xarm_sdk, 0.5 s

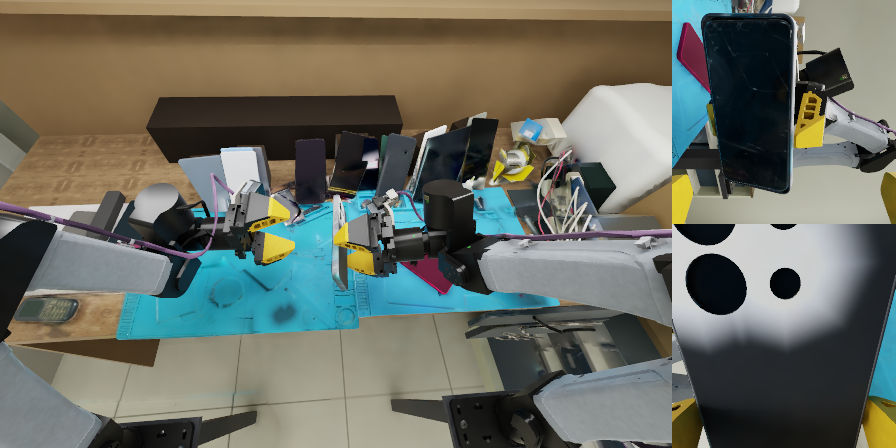R 272 -46 126, 7 96 -25, -2 -25 -97, 76. L 299 57 155, -1 -100 0, 2 0 100, 92. Camera 55 2 565, 53 -7 -85, -7 -100 4
right.set_servo_cartesian([271.7, -46.0, 126.3, -104.7, 0.2, -4.3])
right.set_gripper_position(699)
left.set_servo_cartesian([299.4, 56.6, 154.9, 90.2, 1.1, -0.3])
left.set_gripper_position(845)

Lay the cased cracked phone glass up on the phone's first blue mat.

right.set_servo_cartesian([255.8, -6.4, 158.0, -90.4, 0.8, -0.3])
right.set_gripper_position(644)
left.set_servo_cartesian([299.4, 56.6, 155.0, 90.2, 1.1, -0.2])
left.set_gripper_position(850)
